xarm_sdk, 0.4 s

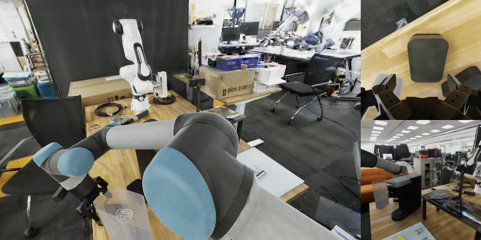R 667 390 81, -26 -30 -92, 76 -65 -1, 85. Camera 156 415 682, 68 -54 -49, -63 -77 -3
arm.set_servo_cartesian([667.3, 389.5, 81.1, -179.4, 23.5, 49.8])
arm.set_gripper_position(847)

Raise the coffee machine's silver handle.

arm.set_servo_cartesian([667.7, 395.5, 99.1, -179.7, 23.0, 49.7])
arm.set_gripper_position(850)
